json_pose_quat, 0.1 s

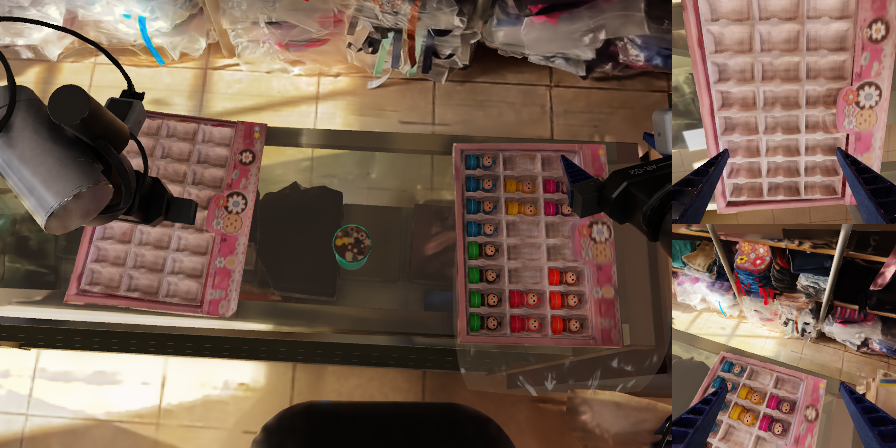R 437 -313 156, 77 24 -59, 28 -96 -3, 103. L 388 250 76, 17 -3 -98, -16 -99 0, 103. Camera 149 -5 855, 27 1 -96, 0 -100 -1
{"right": {"position": [0.437, -0.313, 0.156], "rotation": [0.076, -0.884, -0.121, -0.445], "gripper": 0.103}, "left": {"position": [0.388, 0.250, 0.076], "rotation": [0.009, 0.993, -0.081, 0.087], "gripper": 0.103}}

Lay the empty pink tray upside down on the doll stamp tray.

{"left": {"position": [0.389, 0.247, 0.076], "rotation": [0.006, 0.993, -0.081, 0.086]}}
